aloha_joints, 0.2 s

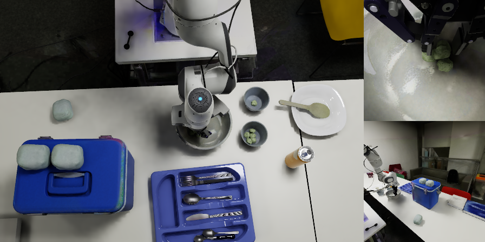R joints 6 20 0 -141 0 162 52, 470 48 40, -1 0 -100, -72 -70 0, 35. Camera 789 0 1248, -28 0 -96, 1 100 -1
[0.097, 0.356, 0.006, -2.465, -0.003, 2.820, 0.911, 0.40]

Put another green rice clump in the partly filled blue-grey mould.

[0.096, 0.386, 0.005, -2.455, -0.003, 2.840, 0.911, 0.39]
